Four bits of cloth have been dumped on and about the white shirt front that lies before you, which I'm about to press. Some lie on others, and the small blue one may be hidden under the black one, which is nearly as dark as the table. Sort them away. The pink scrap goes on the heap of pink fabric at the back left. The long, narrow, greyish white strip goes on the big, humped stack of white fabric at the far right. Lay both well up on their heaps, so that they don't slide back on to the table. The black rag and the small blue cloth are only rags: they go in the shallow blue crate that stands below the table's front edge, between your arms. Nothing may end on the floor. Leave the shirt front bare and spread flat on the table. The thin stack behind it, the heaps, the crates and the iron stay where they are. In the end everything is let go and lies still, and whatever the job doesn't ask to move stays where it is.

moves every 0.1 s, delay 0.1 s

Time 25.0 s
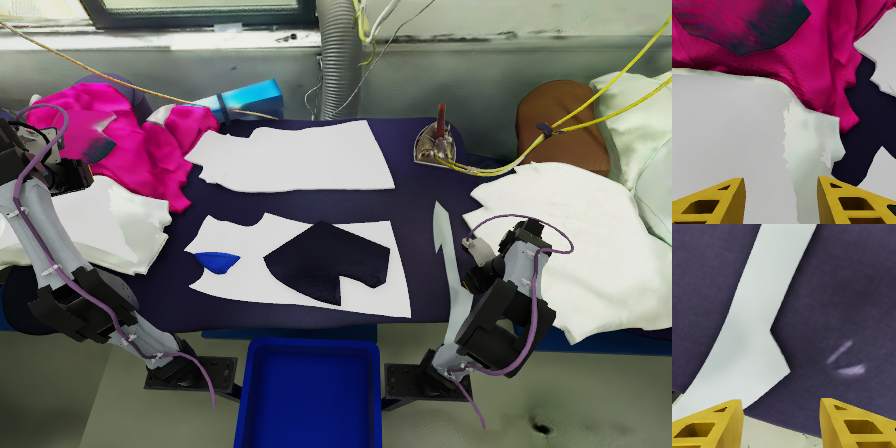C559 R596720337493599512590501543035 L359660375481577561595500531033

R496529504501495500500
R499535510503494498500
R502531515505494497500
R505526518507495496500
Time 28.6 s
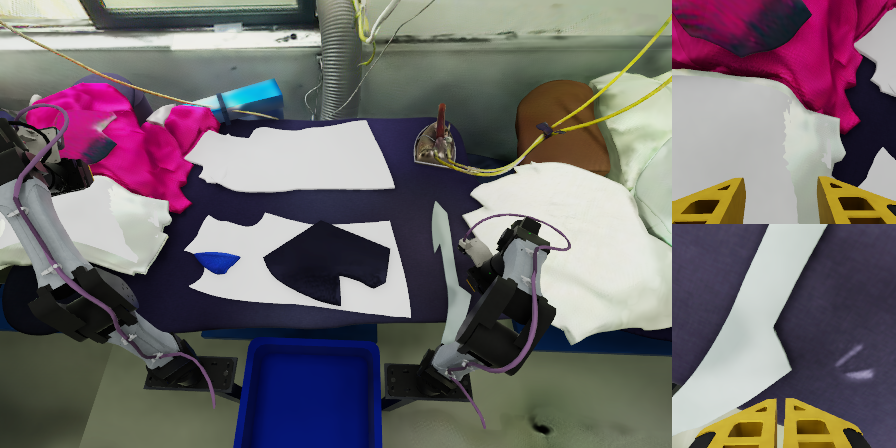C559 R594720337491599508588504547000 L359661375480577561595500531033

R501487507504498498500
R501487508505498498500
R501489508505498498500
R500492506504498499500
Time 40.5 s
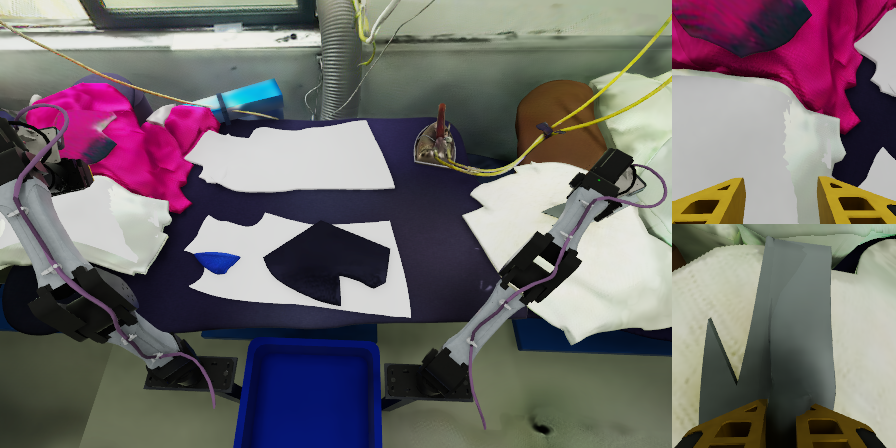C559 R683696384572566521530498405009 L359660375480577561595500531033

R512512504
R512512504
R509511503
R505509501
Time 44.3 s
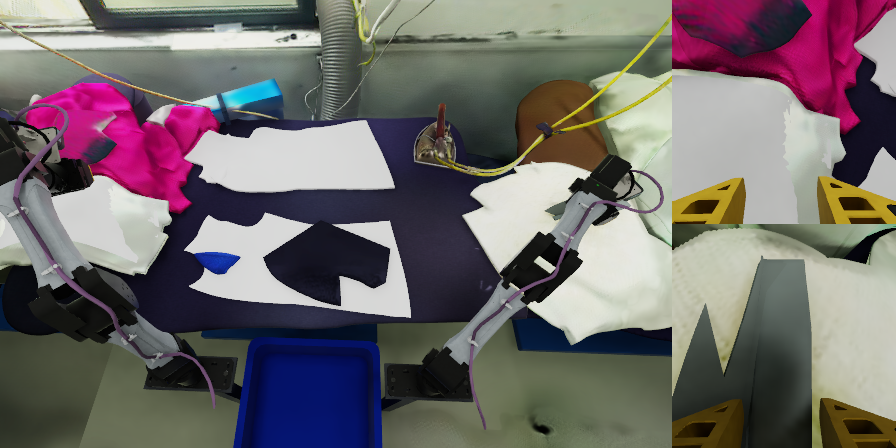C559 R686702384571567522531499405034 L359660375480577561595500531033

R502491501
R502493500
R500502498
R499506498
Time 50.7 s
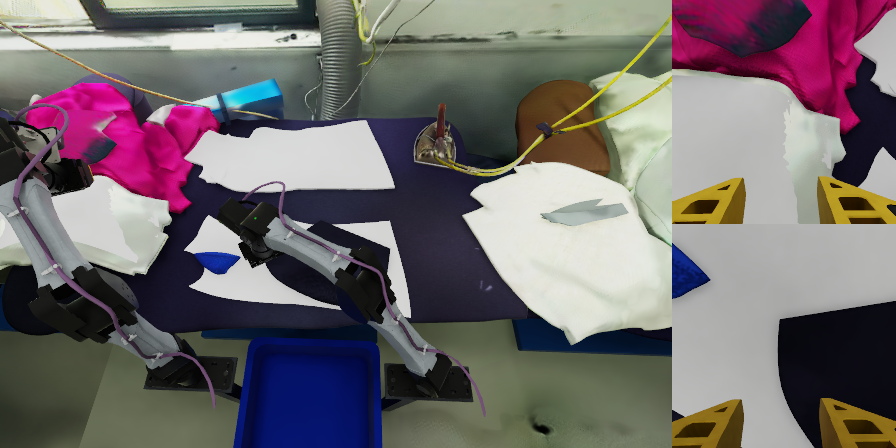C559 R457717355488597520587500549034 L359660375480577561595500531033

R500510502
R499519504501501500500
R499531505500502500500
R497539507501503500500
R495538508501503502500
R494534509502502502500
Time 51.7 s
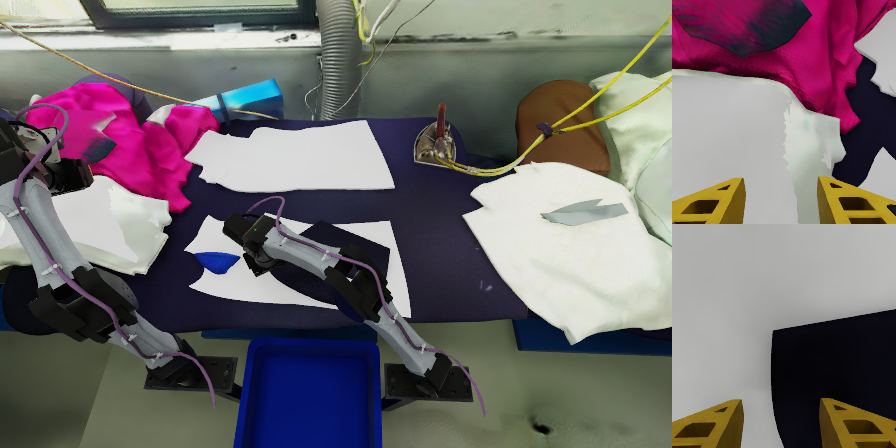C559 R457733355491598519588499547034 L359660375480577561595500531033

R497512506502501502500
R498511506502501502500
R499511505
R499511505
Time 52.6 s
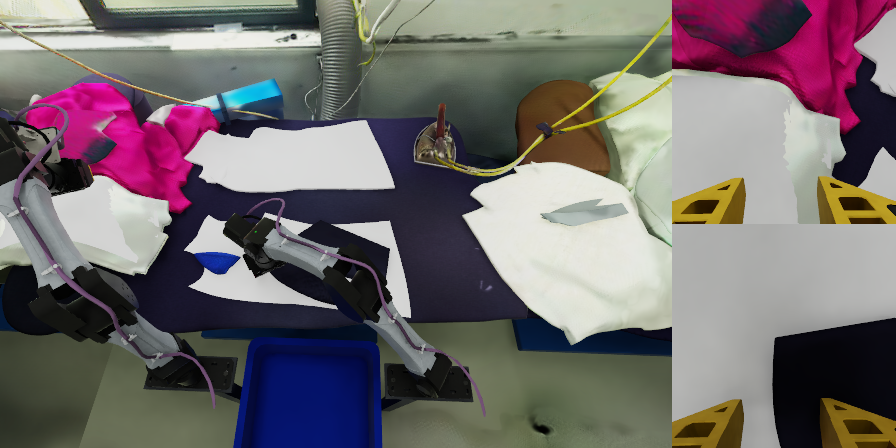C559 R456734355490598519588500547034 L359660375480577561595500531033

R500510504501501501466
R499510502500501501486
R503511501500501499493
R503510500500501499493
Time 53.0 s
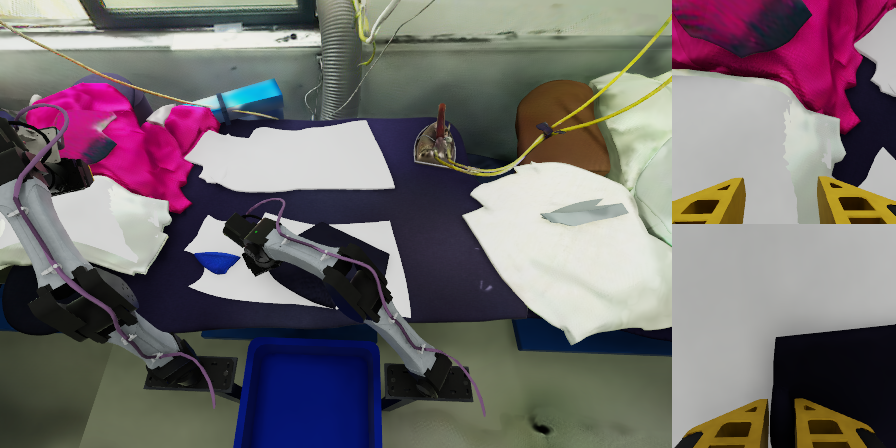C559 R455734356488597521588500547008 L359660375480577561595500531033

R503509500499501499493
R503507500
R503505500
R503498500
R503491500
R503480500
R501470500
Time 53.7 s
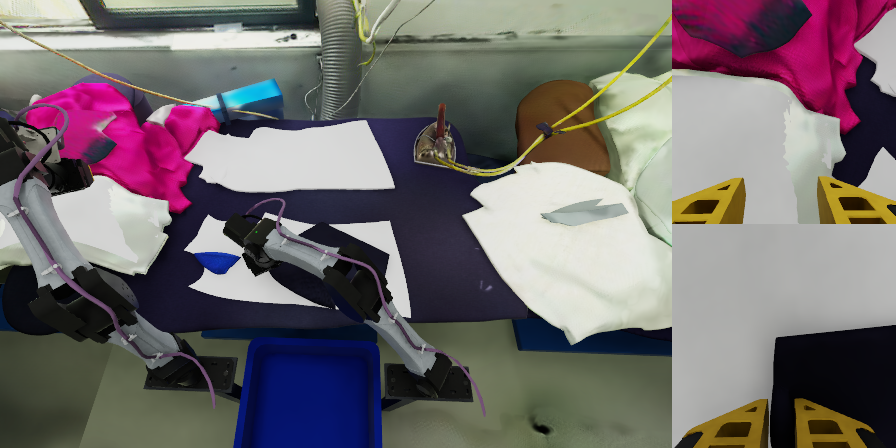C559 R455734356488597521588500547008 L359660375480577561595500531033

R502457500
R502449499
R505451498
R507457496
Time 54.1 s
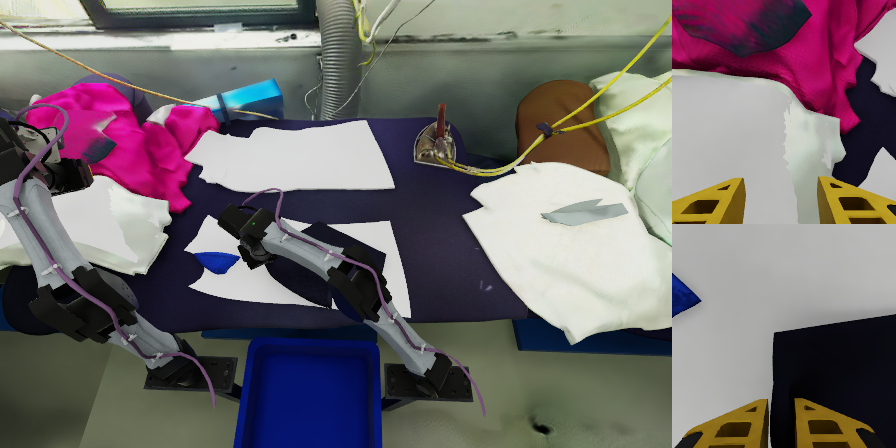C559 R453719358485596523588502547008 L359660375480577561595500531033

R510474495498500496493
R511487494497500496493
R511494494498500496493
R508494496498500497493
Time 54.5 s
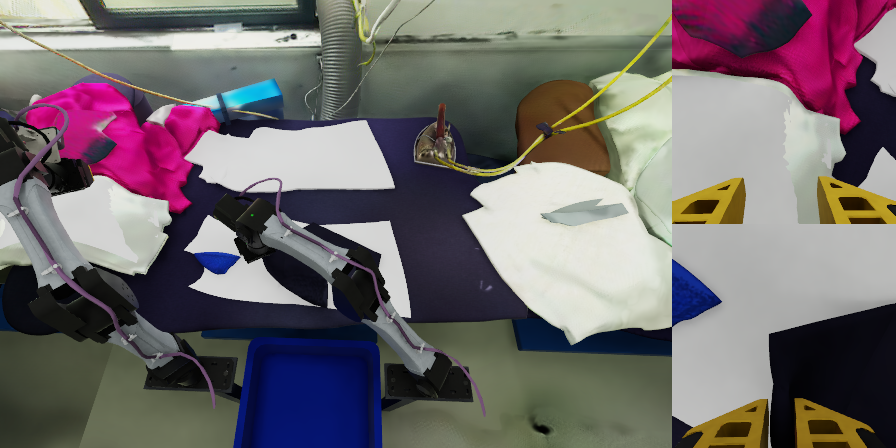C559 R454716357487597522588501547008 L359660375480577561595500531033

R507493497
R506493498
R504492499
R501493500
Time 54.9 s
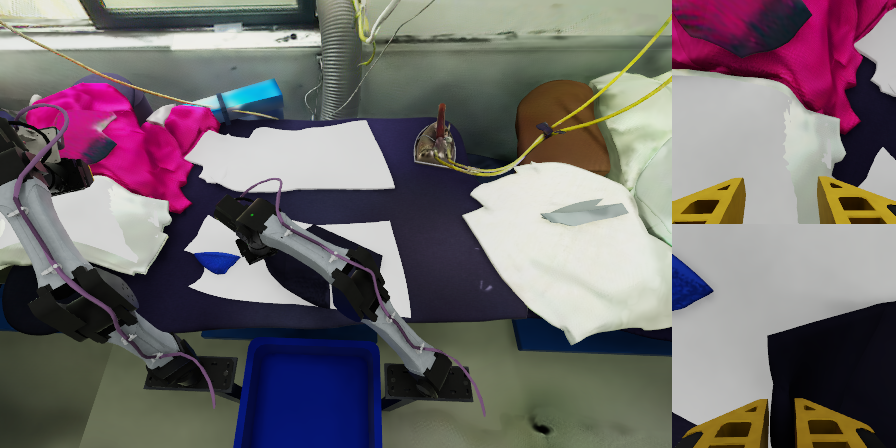C559 R455715356489597520588500547008 L359660375480577561595500531033

R501496500
R500498500
hold
R499498500
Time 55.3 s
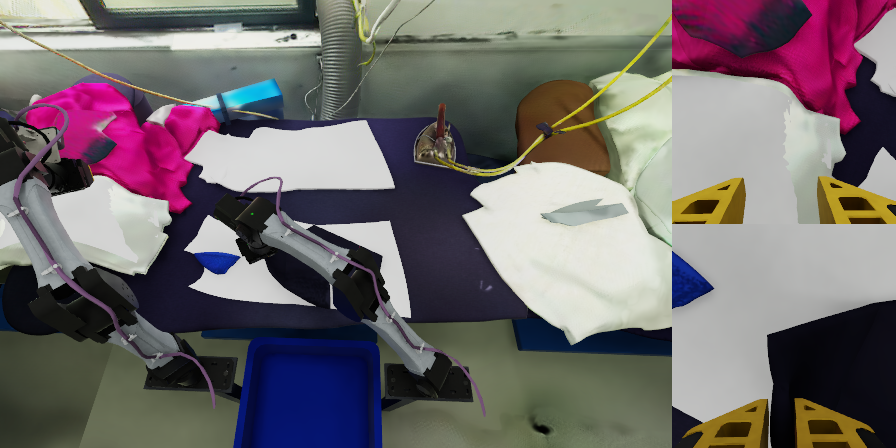C559 R456715356490597520588500547008 L359660375480577561595500531033

R499498500
R499498501
hold
hold
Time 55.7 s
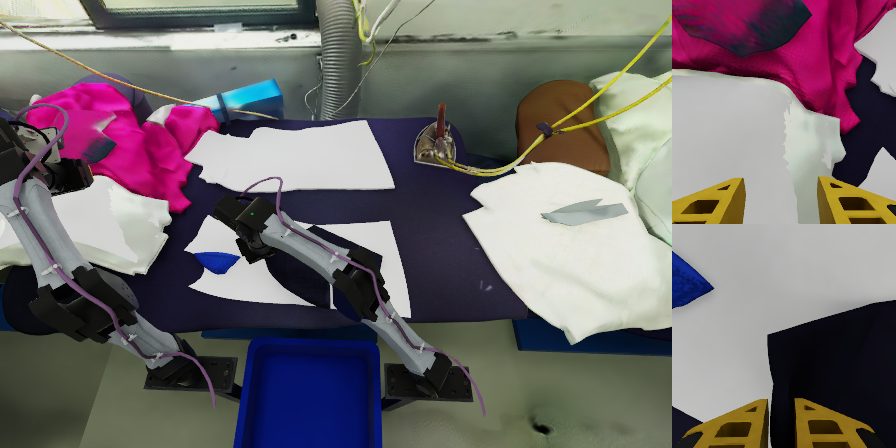C559 R455715356489597520588500547008 L359660375480577561595500531033

hold
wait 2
R505489499502499502493
R509478499504498503493
R519454497508496506493
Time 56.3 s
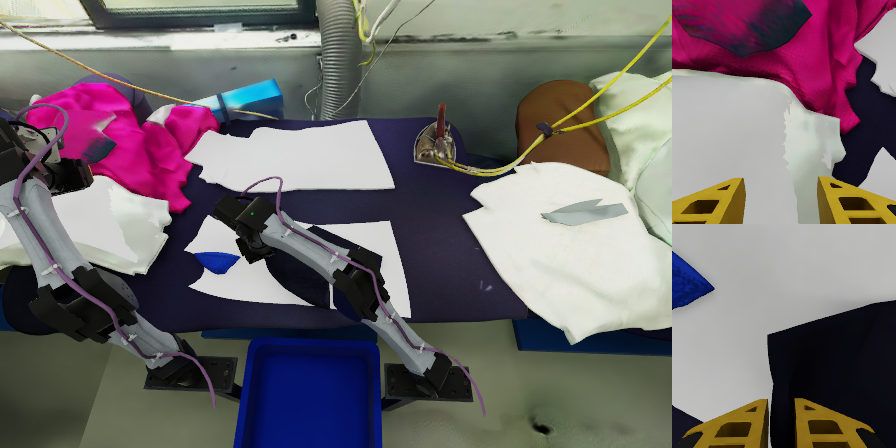C559 R457716355492598518588498547008 L359660375480577561595500531033

R523424500514495511493
R528400503519494516493
R530392506522493518493
R533397506523493516493
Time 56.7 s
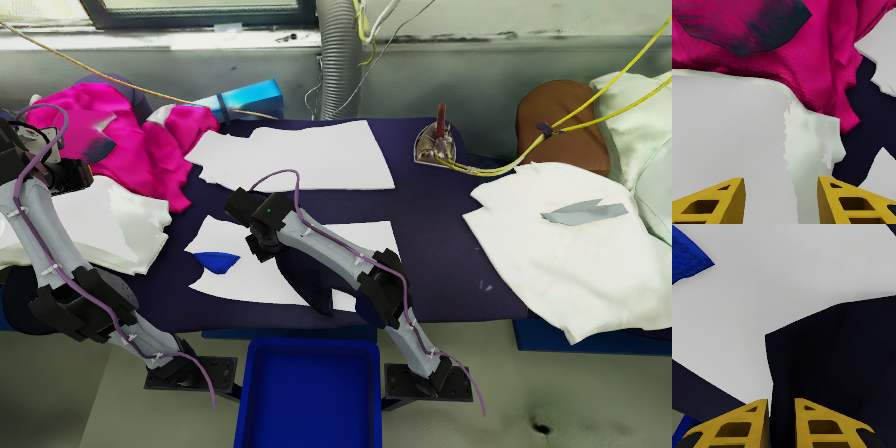C559 R467689352478593529585504552008 L359660375480577561595500531033

R534406506522492513493
R534411504521492511493
R537411502521493510493
R537409488521491511493
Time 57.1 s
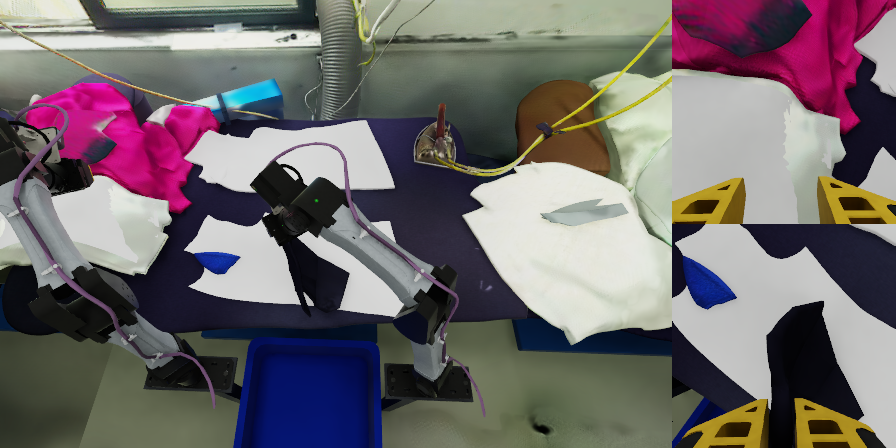C559 R475667352466585540581504558008 L359660375480577561595500531033

R538407474520489511493
R532420450518485511493
R524434433515482510493
R512461415510480507493
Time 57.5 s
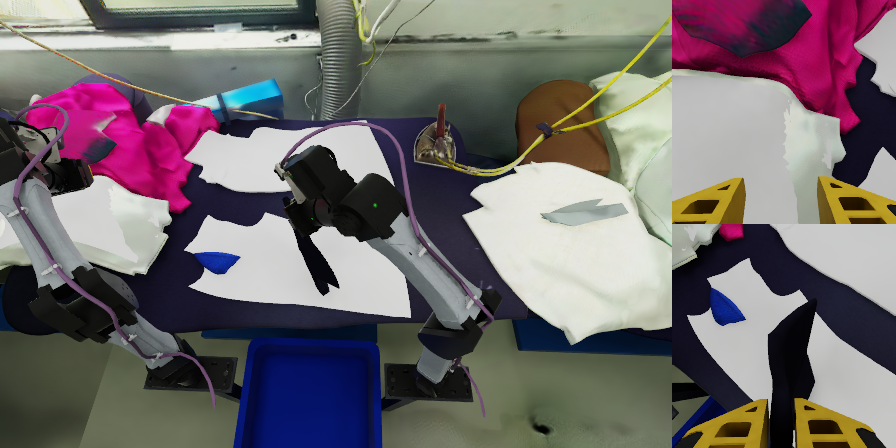C559 R485642341452573549573503568008 L359660375480577561595500531033

R503480410507480504493
R500495414505483503493
R499497419505487503493
R501506425504489504493
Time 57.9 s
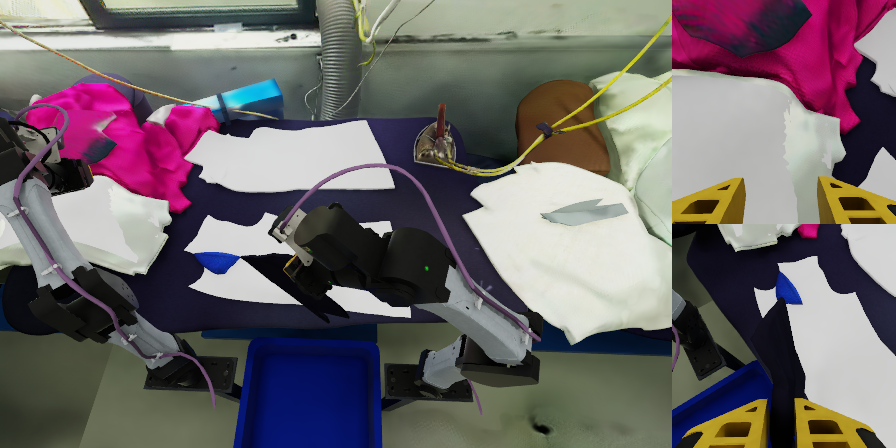C559 R483639307438571534550501587008 L359660375480577561595500531033

R502512429504491505493
R504535448502493503493
R500547462501495503493
R497560482499498503493
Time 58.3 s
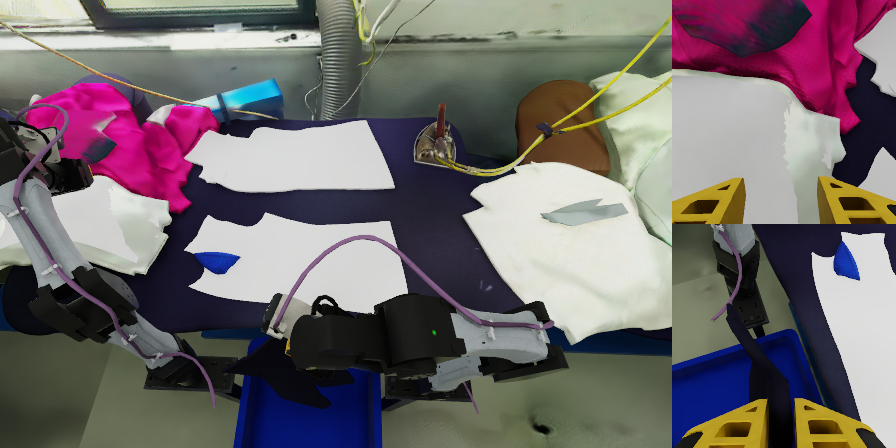C559 R486655283441577523532496595008 L359660375480577561595500531033

R493562491498498505493
R490564493496496506493
R487564490494494506493
R482563479494492506493
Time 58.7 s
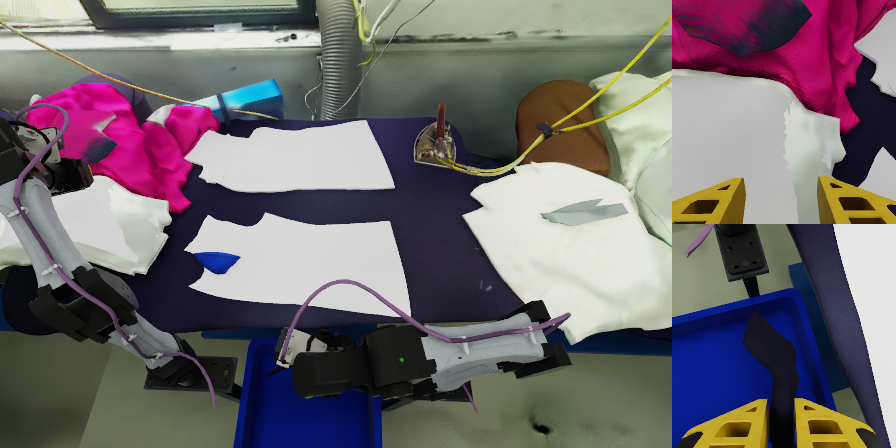C559 R489683281450584520528494596008 L359660375480577561595500531033

R478563471494492505493
R474558457494492506493
R469557445494493506493
R467551433494495506493
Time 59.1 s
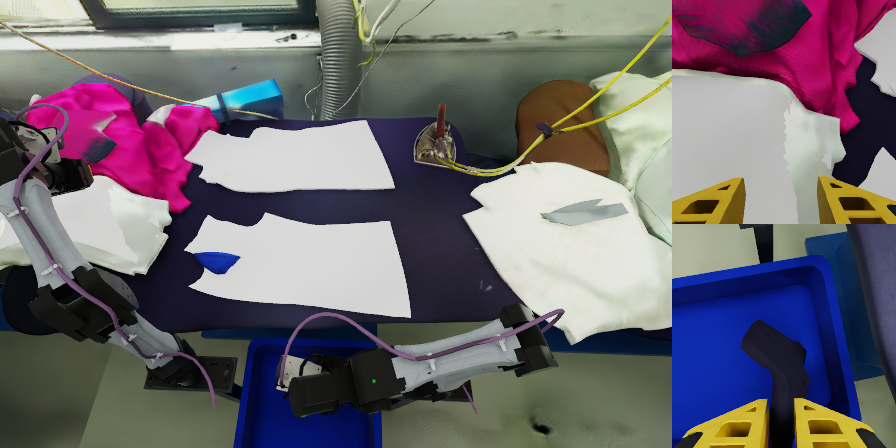C559 R487707270456589513518494598008 L359660375480577561595500531033

R466546429494498506493
R466542429495501506493
R466539433496503507493
R463535436495504508493
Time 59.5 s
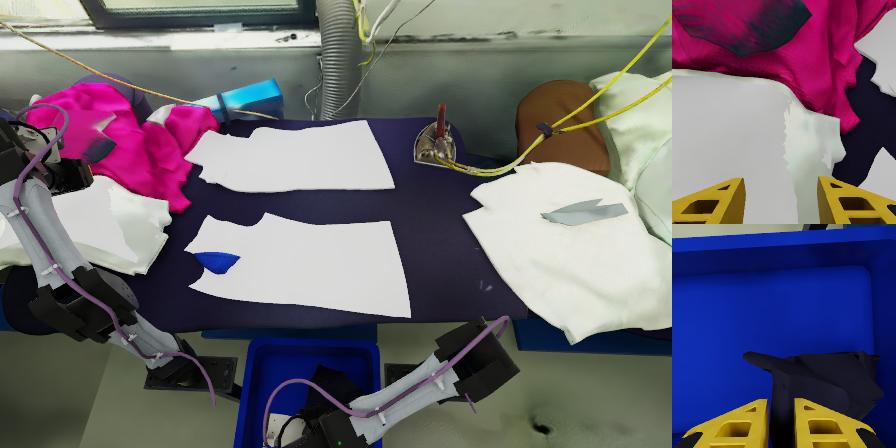C559 R483727248463593508509495599008 L359660375480577561595500531033

R463534439495503508493
R467537445495503506493
R471541449496502504493
R475543452496501502493
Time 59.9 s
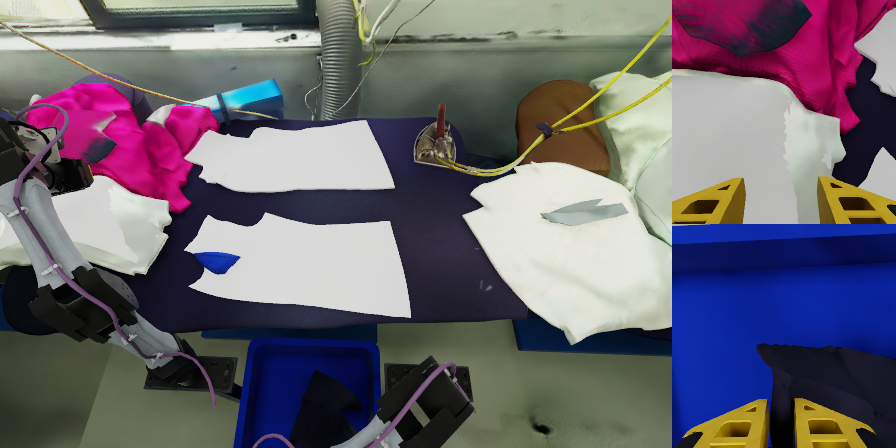C559 R475744229466594507508496600008 L359660375480577561595500531033

R478545454496500500493
R482546456495499499493
R485547458495498498493
R489546466495497498493
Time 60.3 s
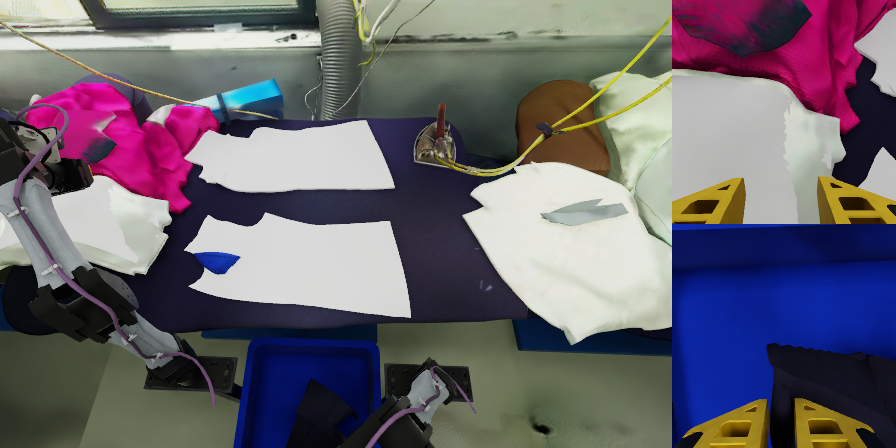C559 R470759218471595506507496600008 L359660375480577561595500531033

R491545472496497498493
R494542480496497498493
R495540483497497498493
R496538486497497499493
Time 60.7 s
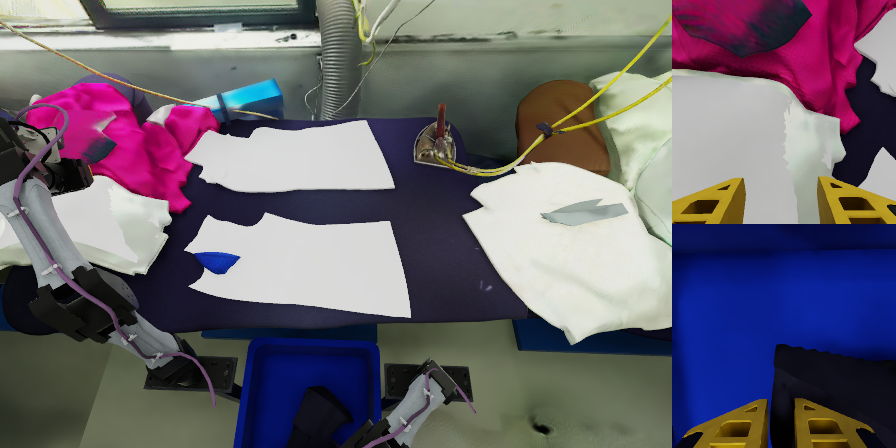C559 R469775213477597504505497600008 L359660375480577561595500531033

R496537486497496499493
R497525489497496500493
R497513491497497501493
R496503492497498502493
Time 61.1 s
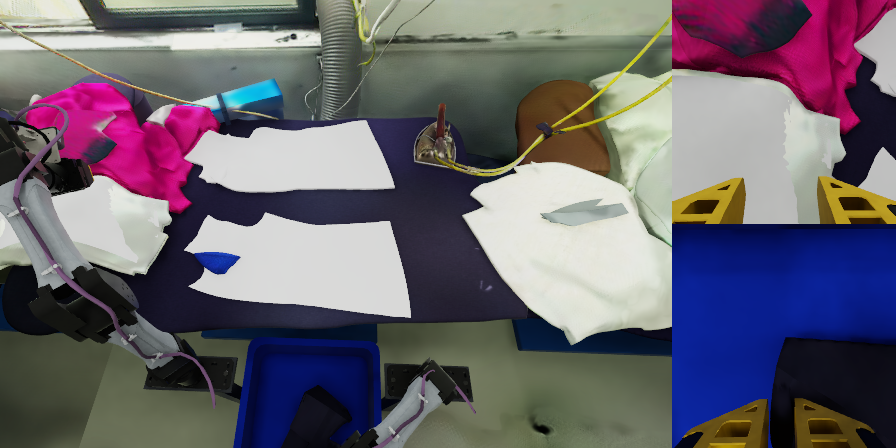C559 R469783211480598503503498600008 L359660375480577561595500531033

R495500493497498503493
R496501494498498503493
R497501495498498503493
R498501496
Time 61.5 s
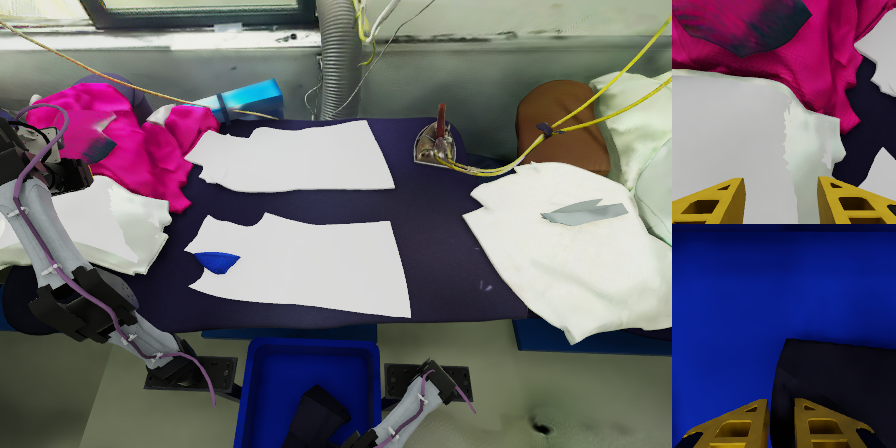C559 R468782210478598501502499600008 L359660375480577561595500531033

R500502498
R502502500
R504503501
R505503502
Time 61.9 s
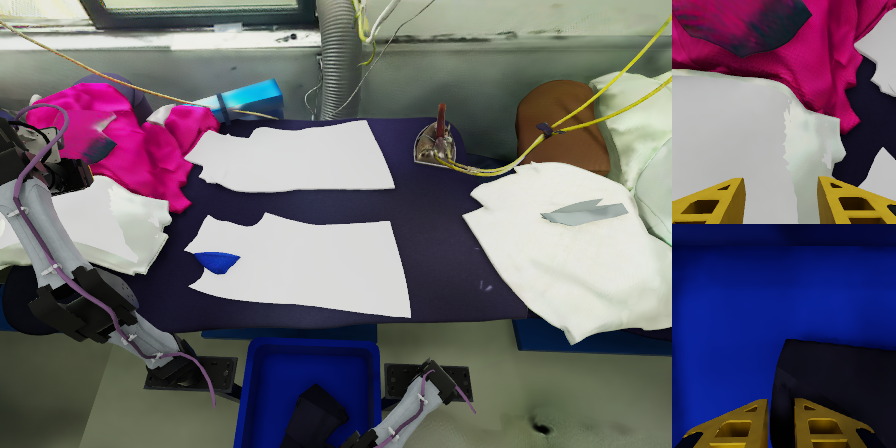C559 R467782209476597499501501600008 L359660375480577561595500531033

R504503503
R503502503
R501501502
R501501502
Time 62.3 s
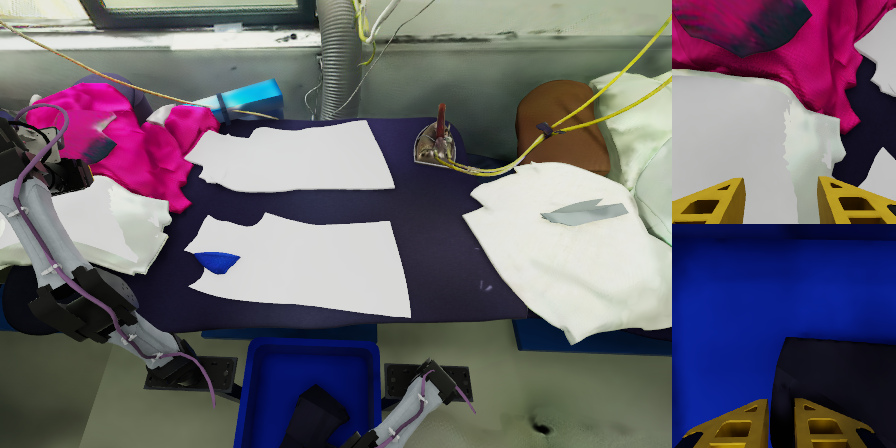C559 R468783209476597500501501600008 L359660375480577561595500531033

hold
hold
R501501501501500500527
R500500501501500500527
R500500501501501500520
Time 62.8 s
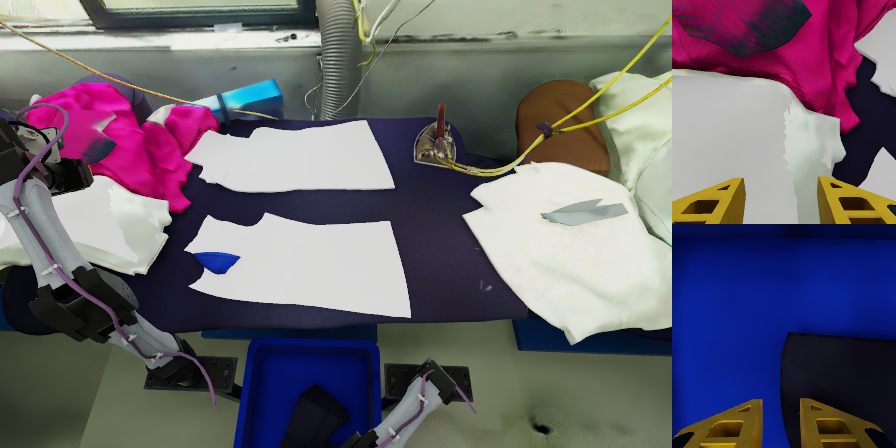C559 R468783209476597500501501600034 L359660375480577561595500531033

hold
hold
hold
hold
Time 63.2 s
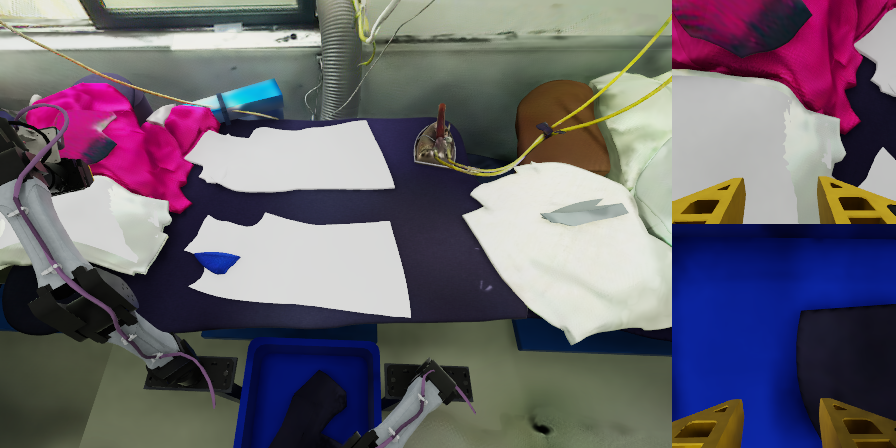C559 R468783209477597500501500600034 L359660375480577561595500531033

hold
hold
hold
hold
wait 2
